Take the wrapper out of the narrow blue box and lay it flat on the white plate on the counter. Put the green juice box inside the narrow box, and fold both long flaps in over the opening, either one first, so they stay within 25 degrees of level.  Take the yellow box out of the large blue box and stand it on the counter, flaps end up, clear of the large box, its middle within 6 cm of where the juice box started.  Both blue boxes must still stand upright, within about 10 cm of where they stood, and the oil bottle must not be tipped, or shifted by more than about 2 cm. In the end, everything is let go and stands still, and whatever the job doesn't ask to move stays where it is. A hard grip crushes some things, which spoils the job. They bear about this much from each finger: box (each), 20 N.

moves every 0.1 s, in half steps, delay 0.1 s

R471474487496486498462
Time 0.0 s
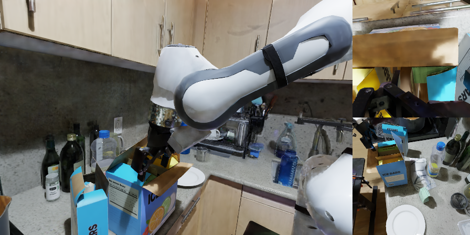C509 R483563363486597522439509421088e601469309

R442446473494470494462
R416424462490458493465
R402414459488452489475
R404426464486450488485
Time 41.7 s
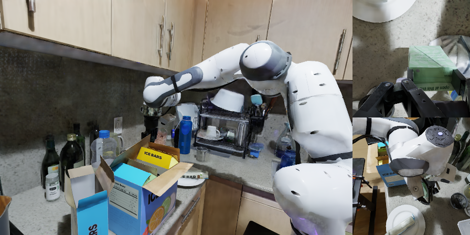C509 R469574449497600501471500404055e562482375

R538348441499490497500e535446426
R539356444499490497500
R540362447497490496500
R536362446497488496500
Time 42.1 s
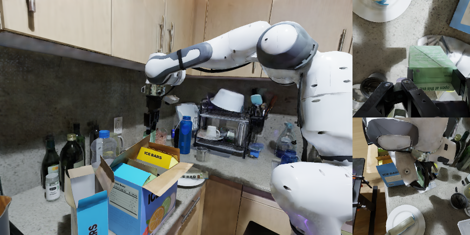C509 R471551442496600502476501403055e566474363

R529356445499488497500
R522356439498486499500
R516358432498484499500e506482446
R504368416496478498500
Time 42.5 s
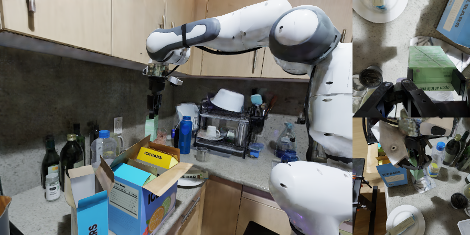C509 R474531433496600502482502402055e567469353

R497380405497474496500
R489404406496474495500
R486424408496476495500
R485438415496476495500
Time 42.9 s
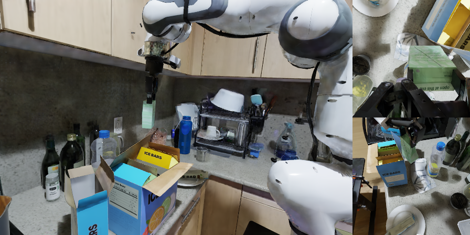C509 R471515419497600502495502400055e566467344

R494458444496484498500
R490464442496482498500
R487468436496480498500
R478468422496478495500
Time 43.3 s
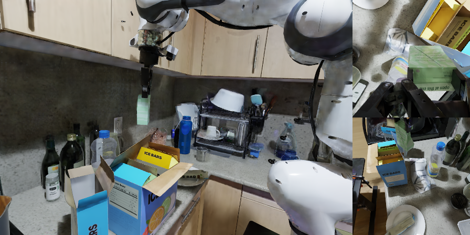C509 R468510409497600502504502400055e565466340

R485472440497482496500
R481476435497482496500
R480480432497480496500
R475480420496476495500
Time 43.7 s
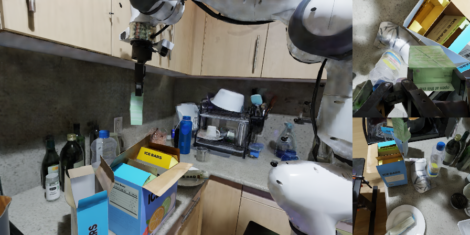C509 R463508399498600502514502401055e564466336

R483482439496482498500
R482486436496480498500e494500490
R481492435496480498500
R477498424497476496500
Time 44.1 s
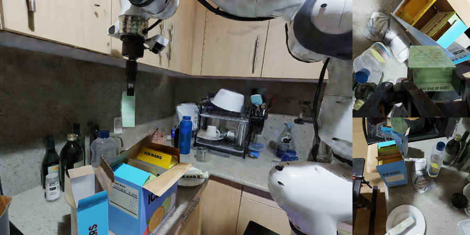C509 R458508388498600501525502403055e563466334

R486500442497482496500
R482506440497482496500
R480514437499480497500
R473520428499478497500e492502489
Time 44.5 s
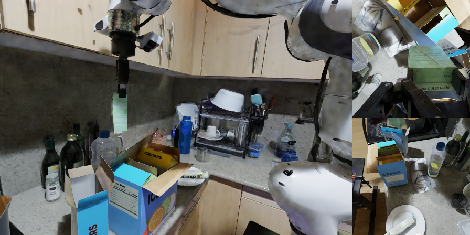C509 R455510378500600501534501406055e562466332

R477514446498482499500
R473520449500482500500
R471524453499482502500
R469528452499480502500
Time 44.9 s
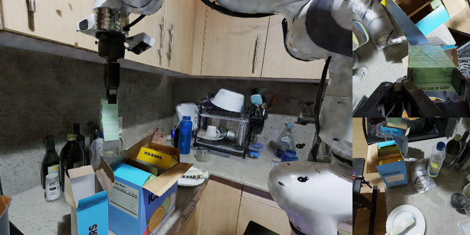C509 R450514366501600500544500410055e562466331

R474522463499484502500
R476518469499484502500
R476512473499486502500
R476510473498488504500
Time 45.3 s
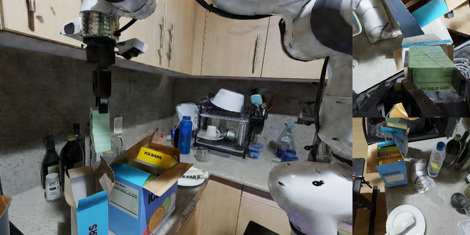C509 R447519359502600501551500414055e561466331

R476508473495490504500e502506564
R477506479495494504500e501506557
R482502483496496503500
R483498486
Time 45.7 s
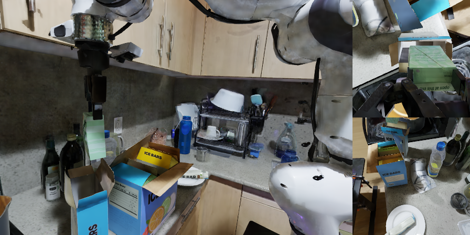C509 R445522355502600502556500417055e562467335

R483496486498498504500
R482496491
R483498493498498504500
R486496497
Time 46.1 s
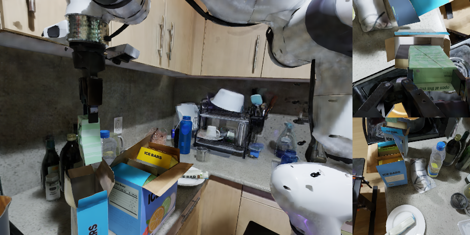C509 R444523352501600501559500419055e561467338

R487492502
R490490506
R491488509
R491488509
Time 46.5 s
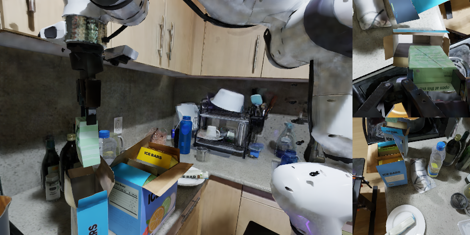C509 R443524351502600500560499420055e561467339

R491488509
R493486505
R494488503
R497488501
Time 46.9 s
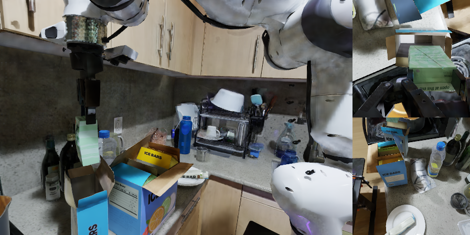C509 R442524352501600501559500419055e561468341

R499492497
R502496496
R505498496
R505500498
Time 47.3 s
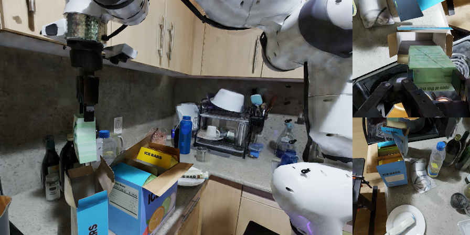C509 R441523352499600500559500419055e561468342

R507500499
R508500502
R505500503
R505500503
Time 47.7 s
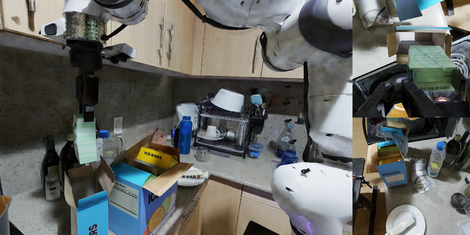C509 R442523352500600500559500419055e561468342

R503500504
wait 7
R501528503
R502554501
R501580498
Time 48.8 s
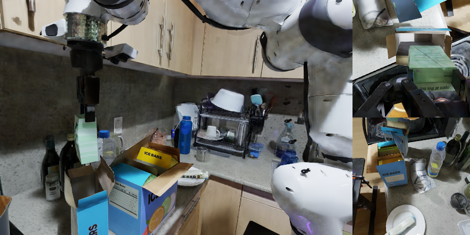C509 R442523352501600500559499419055e561468342

R497598496
R497608494
R494612494
R494590494e504500502
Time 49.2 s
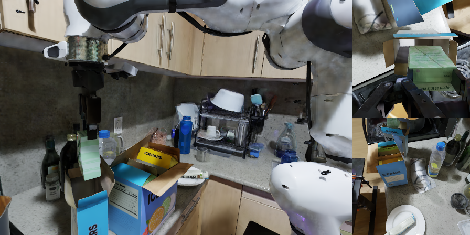C509 R443535353502600501558499418055e562467341

R492590493
R491592495
R491586495
R490594490
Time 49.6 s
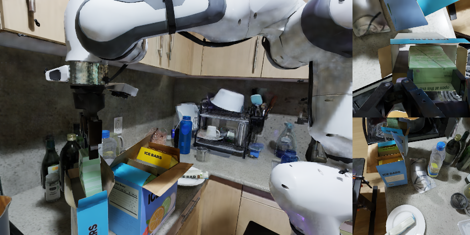C509 R444546353502600501558500419055e562467341

R487600486497500505500
R486594483495500504500
R488600480494500503500e483520566
R486604479493498505500
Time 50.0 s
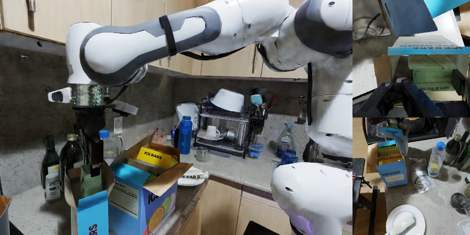C509 R444558354502600503558501419055e561468344

R486596479493498505500
R486590476493498505500
R486584476493500505500
R486578476494500503500
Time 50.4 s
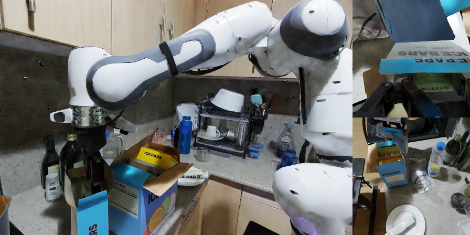C509 R444571355502600503558501419055e558471351

R486576475494500503500
R488574475494498503500
R488574475495498504500
R488558475495500504500
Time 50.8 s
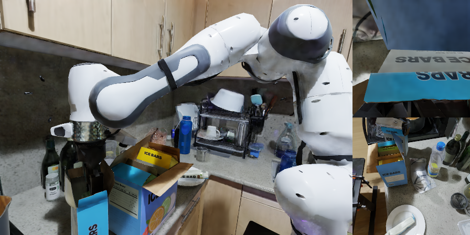C509 R444579355502600502558501419055e556473355

R488540475495500504500e486518531
R488526475495500504512e491514525
R487518477495500504512
R488514475495498504510
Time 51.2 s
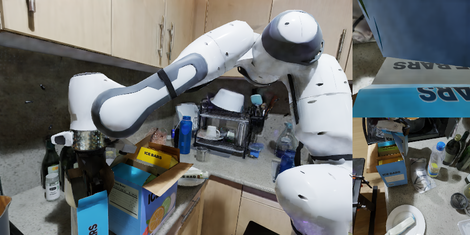C509 R444584355502600502558501419061e555475358

R488512475494498506500
R491512479495498504500
R495512484
R499508493
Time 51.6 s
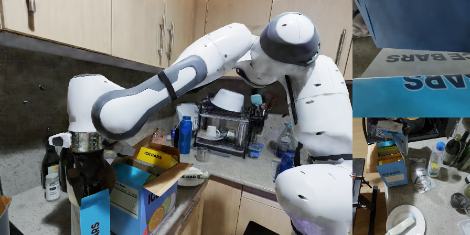C509 R442585353500600501559500419067e554475359

R500504496
hold
hold
hold
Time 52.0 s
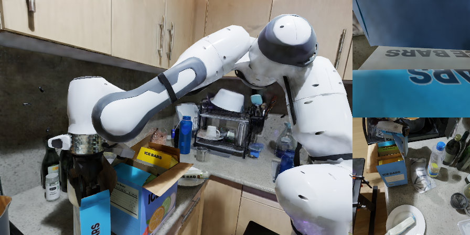C509 R442586352500600500559500419067e554476360

hold
R501468503500500500492
R501440503500500500492
R503412504501502498494
R509394509
R512370511
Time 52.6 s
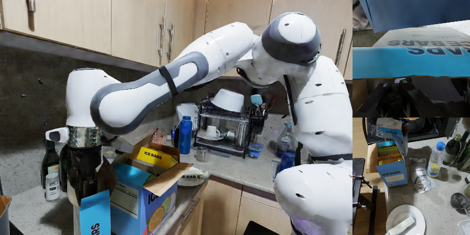C509 R441580350498600499558500419059e556475359

R514354512
R517340511503496495500e538472450
R517334511503496495500e532476458
R517380507500496496500
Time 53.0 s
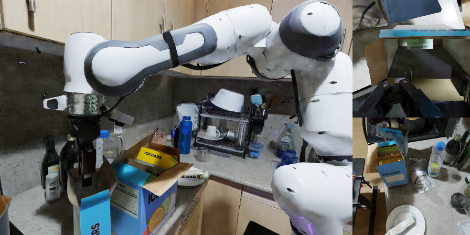C509 R440560351498600500557501418059e560471354

R515428506498496495500
R518470505498496495500
R519488503497496494500
R517490502497496494500
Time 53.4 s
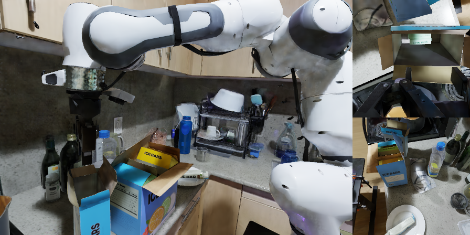C509 R440549352498600502557503418059e562470351

R517492502497496494500
R512490502
R507490504
R504492502
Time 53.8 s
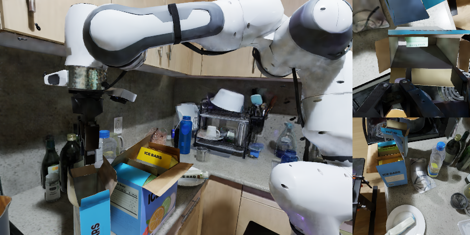C509 R442548352500600500558500419059e562470351

R500496500
hold
hold
hold
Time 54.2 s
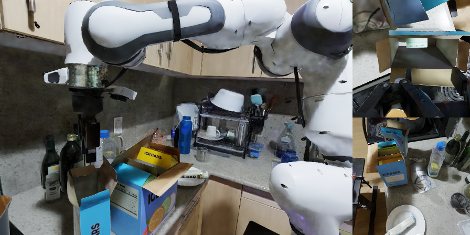C509 R442547352500600500558500419059e562469350

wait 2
R500502500499536502500
R500502500499572502500
R499502502502602501500
R495504504504616500500
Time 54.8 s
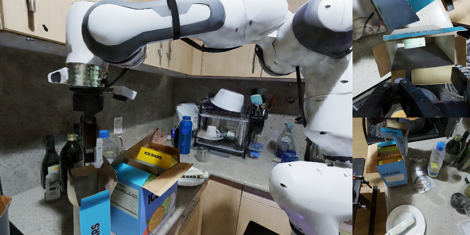C509 R443547351501600498548498412059e562469349

R494506506509622500500
R492506507509624500500
R491506504508626502500
R492506502508626502500
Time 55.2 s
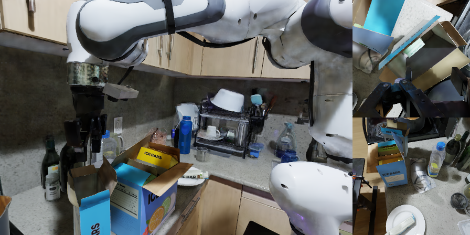C509 R444547351502600497484498401059e562467340

R492508502507626504500e499498472
R492510502505626503500
R487516486504590502500
R482520474504554502500e493506535
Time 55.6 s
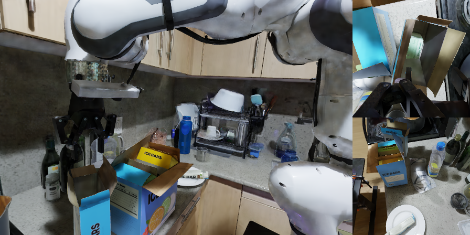C509 R443546351501600499430500429059e562467335

R475524457501526503500e488510552
R469526447498512504500
R469536452498508504500
R471548457496506503500
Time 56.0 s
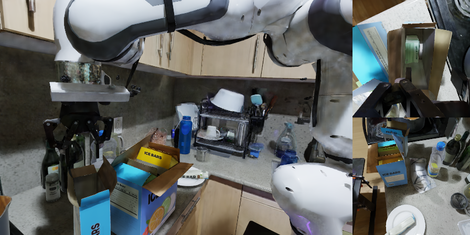C509 R442547345501600502420502440059e561467338

R477562472496504503500
R482576483
R485588490
R488592493
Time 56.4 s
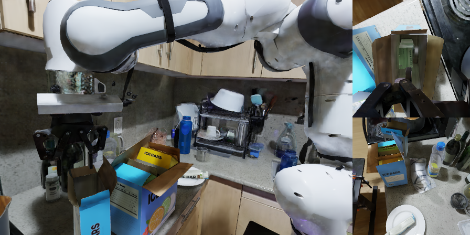C509 R440553342501600501419502441059e559469343

R489572492
R488550489
R497528494490502515460
R499512497486502522460
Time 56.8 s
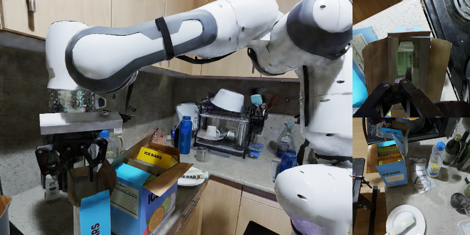C509 R440561342502600500419501441059e557470346

R509514505485502524460
R519516519487502529461e571490525
R521524520485502533471e580504575
R518520509477500538481
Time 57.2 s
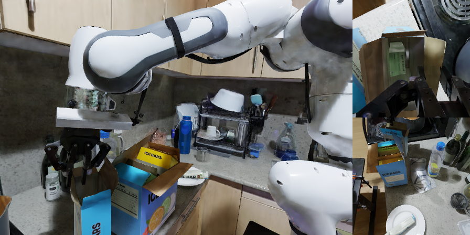C509 R440561343489599492419486443021e564468345

R514508499469498545491
R510496485472498535500
R510490478478496524500
R516480479489494512519
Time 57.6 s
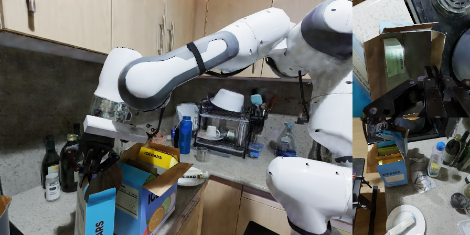C509 R441564347476596485421471446007e573469355

R522472489498496504519
R526480498509496491517
R531492505518498480507
R525506509522500471500
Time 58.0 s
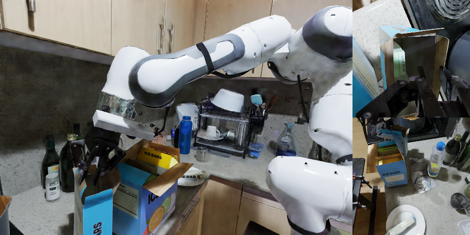C509 R445562346475595481423469444026e577470359

R516516513529502468500
R507528513532504465500
R500536509535504464500
R494526506528504474500
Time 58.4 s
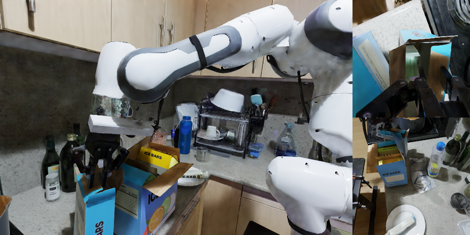C509 R449564348489599488421484441026e573469354

R489510508522502485500e447488396
R495466513516502491530
R500426516509502496530
R502390513503500499527
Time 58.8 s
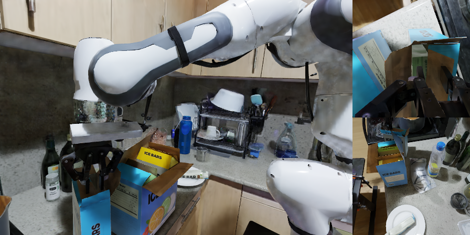C509 R448565347500600499419500441034e565466340

R503368511499502502518e535502548
R530396525498502504508e556506573
R554434543
R558468540
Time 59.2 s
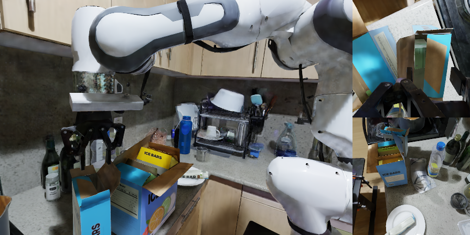C509 R450550350501600501420502440056e568467344

R546512525496504503500
R532544508495504504500
R519572499
R506584494
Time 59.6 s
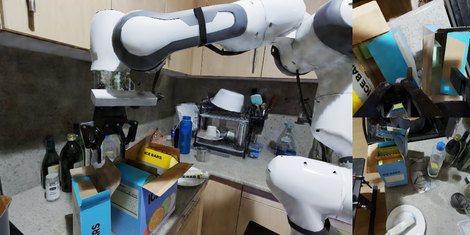C509 R456551355502600499419502441056e574467351

R498564495502502505500
R495540497503502506500
R485514494512502495460
R475502491520502484460
